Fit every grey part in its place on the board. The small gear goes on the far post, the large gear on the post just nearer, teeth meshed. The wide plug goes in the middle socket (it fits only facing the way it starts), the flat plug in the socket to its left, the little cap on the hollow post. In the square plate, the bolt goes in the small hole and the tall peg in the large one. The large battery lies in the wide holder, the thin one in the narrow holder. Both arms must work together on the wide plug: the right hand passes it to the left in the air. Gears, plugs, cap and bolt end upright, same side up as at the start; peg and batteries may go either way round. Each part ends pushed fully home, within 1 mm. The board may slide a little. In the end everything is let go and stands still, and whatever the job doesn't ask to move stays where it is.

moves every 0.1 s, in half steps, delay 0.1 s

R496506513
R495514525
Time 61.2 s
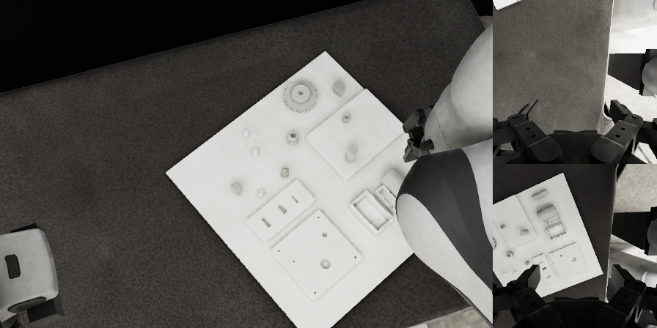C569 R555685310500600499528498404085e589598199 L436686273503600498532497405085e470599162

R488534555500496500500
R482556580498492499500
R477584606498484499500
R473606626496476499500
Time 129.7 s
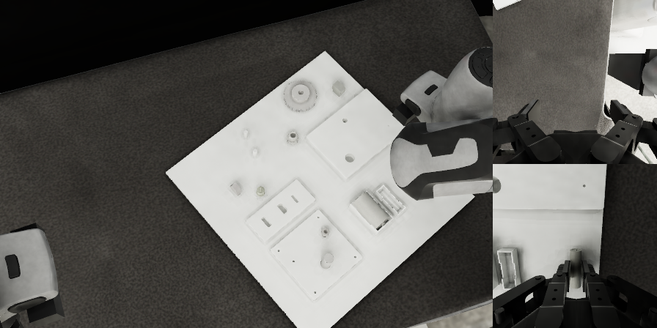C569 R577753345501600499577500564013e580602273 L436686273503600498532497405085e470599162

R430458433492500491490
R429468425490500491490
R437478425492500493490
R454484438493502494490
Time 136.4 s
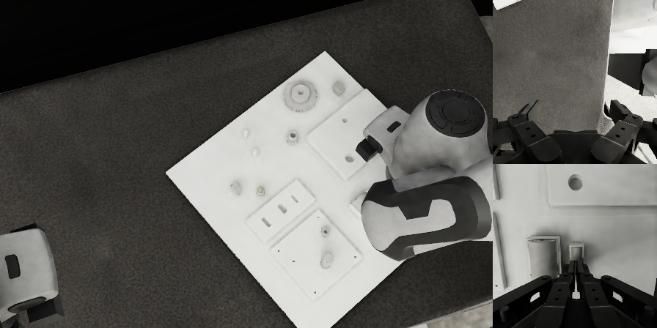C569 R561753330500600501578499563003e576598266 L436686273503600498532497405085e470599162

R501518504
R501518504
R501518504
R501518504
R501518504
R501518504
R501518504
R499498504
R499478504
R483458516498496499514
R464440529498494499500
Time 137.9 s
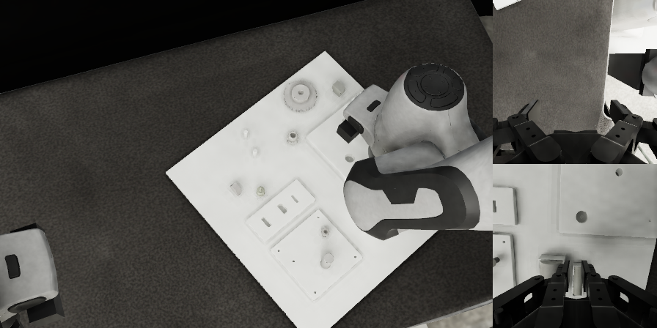C569 R549744340500600502572498570018e573598265 L436686273503600498532497405085e470599162

R355490601494484500511
R368510599494486500500
R396526584492488498500
R416530571492492498500
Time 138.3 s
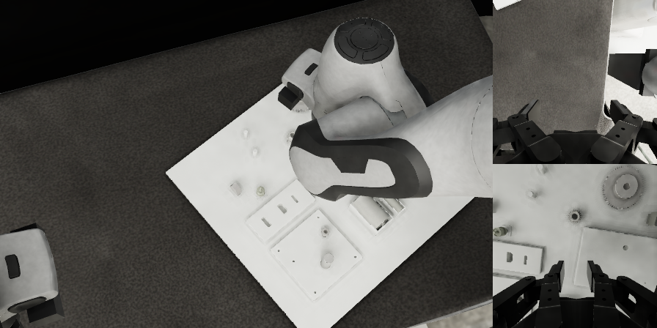C569 R529742353499600503565499576029e569602272 L436686273503600498532497405085e470599162

R440532555494494498500
R454528543495496496500
R471524529
R482520520
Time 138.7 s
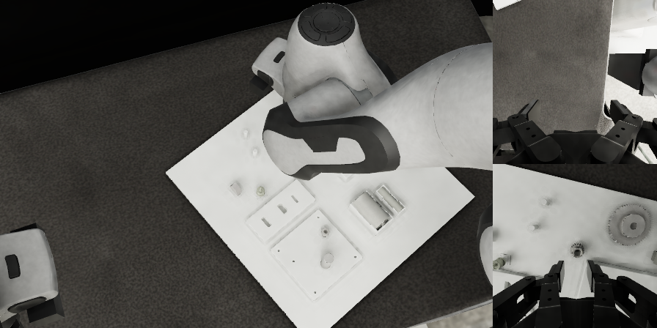C569 R521747359499600501561500579029e566608280 L436686273503600498532497405085e470599162

R490510514
R495502509
R495496509
R498492508
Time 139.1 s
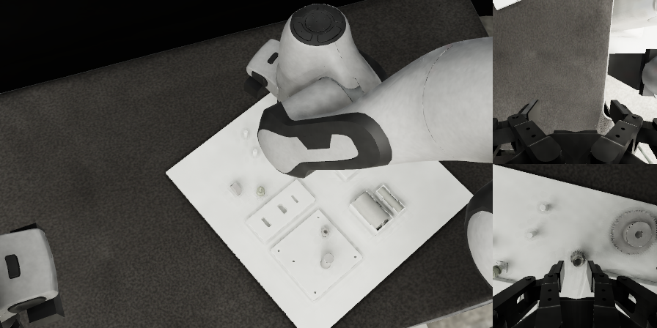C569 R521749359499600500561500579029e565610283 L436686273503600498532497405085e470599162

R498492508
R498492508
R496494505
R497496503
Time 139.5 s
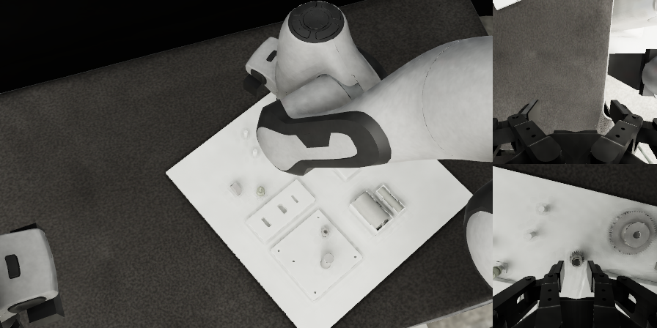C569 R520748360500600500562500579029e565610283 L436686273503600498532497405085e470599162

hold
hold
hold
hold
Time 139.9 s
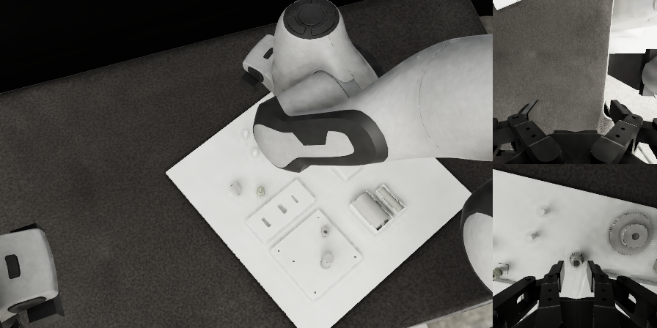C569 R520748360501600500562500578029e564610283 L436686273503600498532497405085e470599162

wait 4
R500512500
R502526501
R501532502
R499534504
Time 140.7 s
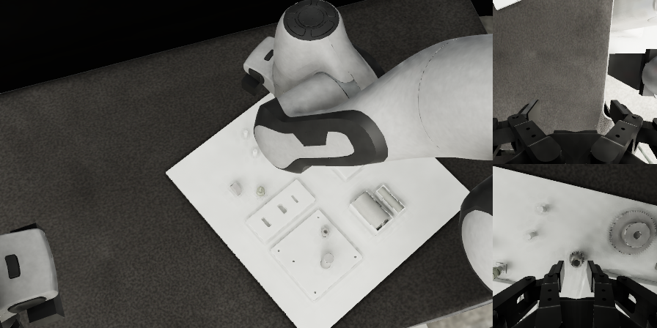C569 R521750360501600499562500579029e564611284 L436686273503600498532497405085e470599162

R496526507
R494516507
R494506507
R494502507
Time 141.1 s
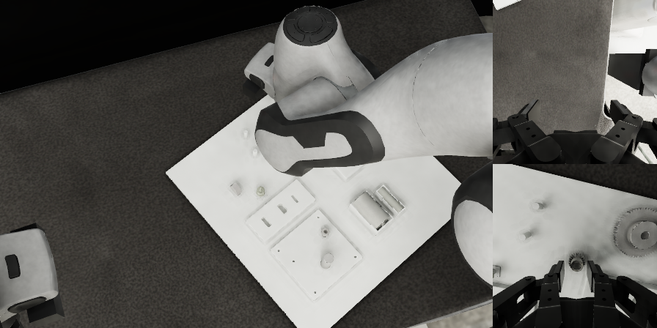C569 R521753360502600498562501579029e564613285 L436686273503600498532497405085e470599162

R496500507
R496500505
R497502503
hold
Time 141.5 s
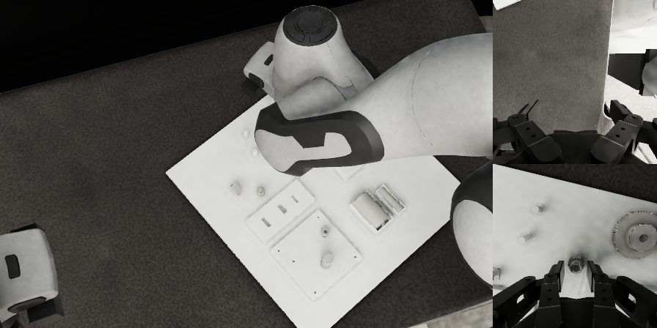C569 R520753360501600499562500578029e564613286 L436686273503600498532497405085e470599162

hold
hold
hold
hold
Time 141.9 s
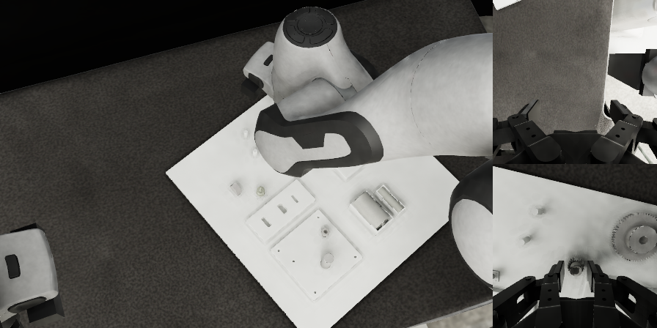C569 R520754361500600500562500578029e564613286 L436686273503600498532497405085e470599162

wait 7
R501498498500500500471
R502498499500500500471
R502498501500500500475
R502498501500500500484
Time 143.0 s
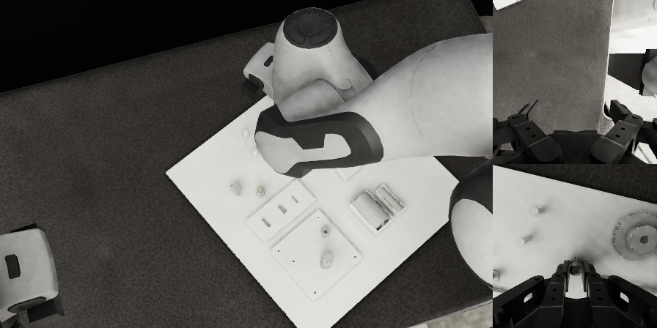C569 R520754360500600500562500578014e564613286 L436686273503600498532497405085e470599162

R502498501500500500486
R502498501500500500486
R500498500500500500486
R500498500
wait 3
R500482500
R500468500
R484456499503510503490
R468448497505518506490
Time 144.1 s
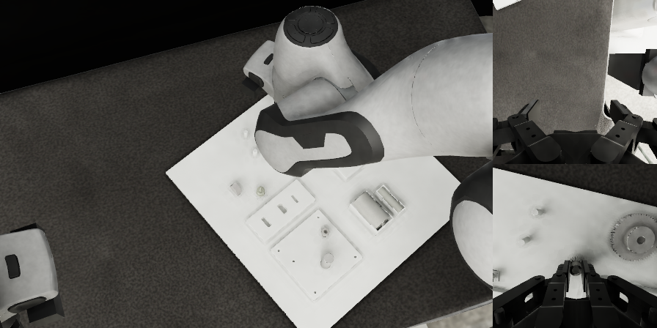C569 R520751362500600501563499578014e564612285 L436686273503600498532497405085e470599162

R439456494507530511490
R413466491511540514490
R409480490511540514490
R417492490509536513490
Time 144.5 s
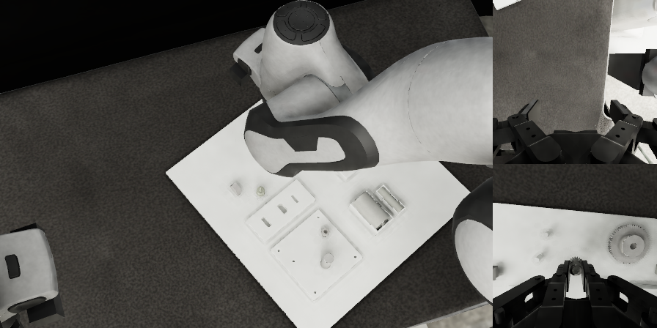C569 R510745362496600508575498566014e562610282 L436686273503600498532497405085e470599162

R440500493505530510490
R456506500506526508490
R472512502502520507490
R480518503503514505490
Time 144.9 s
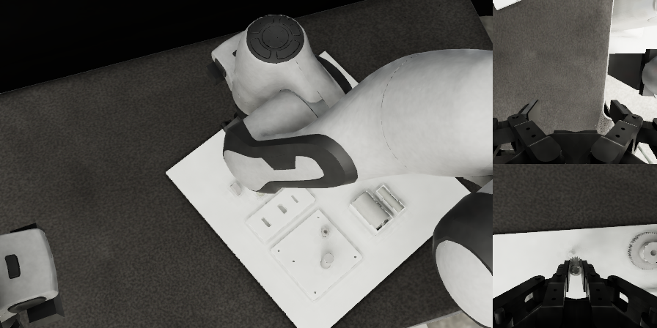C569 R502744361493599512583499556014e558610281 L436686273503600498532497405085e470599162

R487522502501510504490
R491526503499506502490
R491522502
R493518502
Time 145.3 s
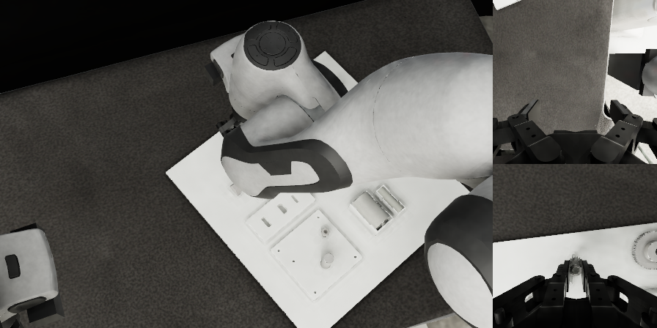C569 R501746361493599513585499553014e557611281 L436686273503600498532497405085e470599162

R491514503
R493512504
R493510504
R493510504
R493510504
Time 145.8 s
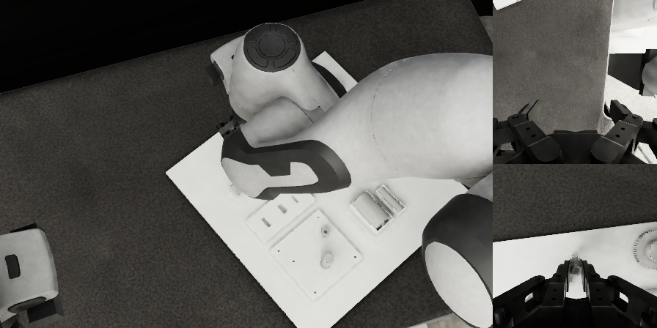C569 R501747361493599513585499553014e557611281 L436686273503600498532497405085e470599162

R492508506
R492504506
R494502507
R496500505
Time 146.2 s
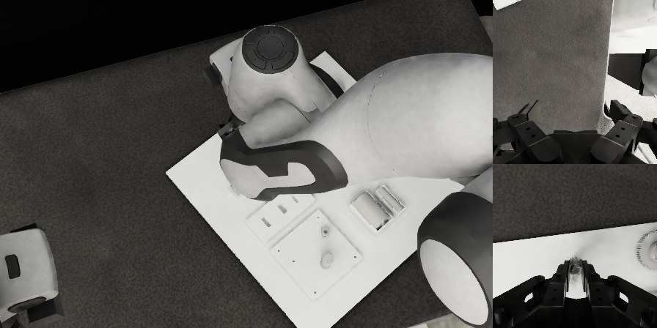C569 R500748361493599513585499553014e556612282 L436686273503600498532497405085e470599162

hold
hold
hold
hold
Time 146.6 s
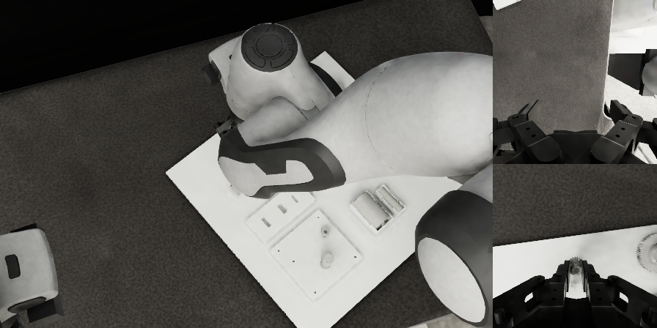C569 R500748362492599513585500552014e556613282 L436686273503600498532497405085e470599162

hold
R501506498
R501512498
R501516498
R500518500
R498516506
R495514509
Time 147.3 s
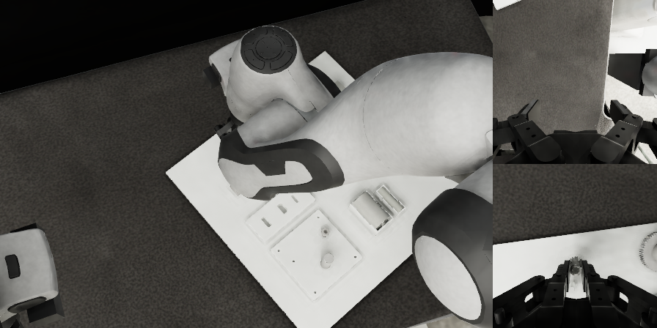C569 R500749362493599512585500552014e555613283 L436686273503600498532497405085e470599162

R495516511
R494514513
R492512512498500499490
R492510514496500499490
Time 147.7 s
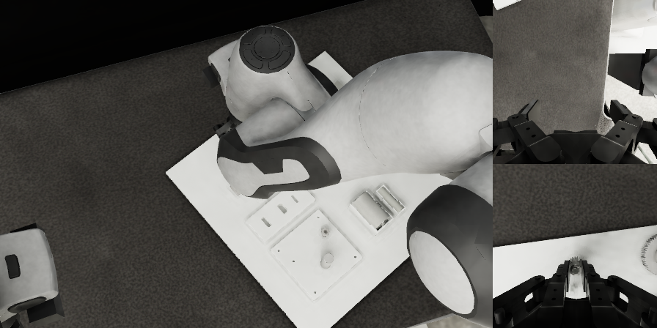C569 R500751362493599512585500552014e555615284 L436686273503600498532497405085e470599162

R492512514493498496490
R492512514490498493490
R492516514488498492490
R492518512486498492490
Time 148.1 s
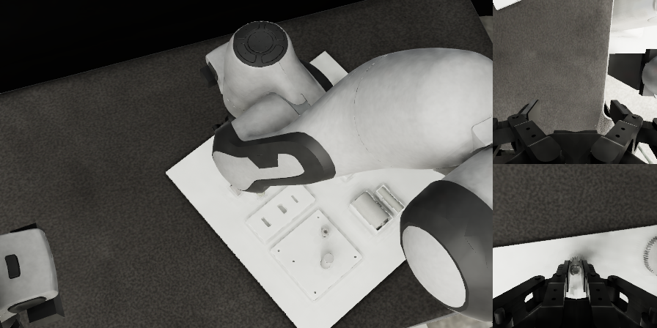C569 R500753363496600507585499552014e554617286 L436686273503600498532497405085e470599162

R493520508485498494490
R496520505485498494490
R496520505488498497490
R497520503492498498490
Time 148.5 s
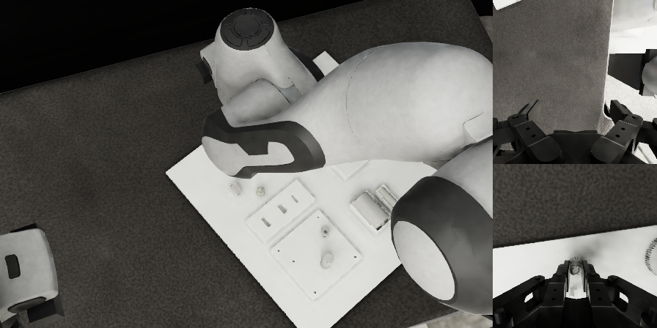C569 R499754363500600501586499552014e553618287 L436686273503600498532497405085e470599162

R497520503
R497520503
R497520503
R497520503
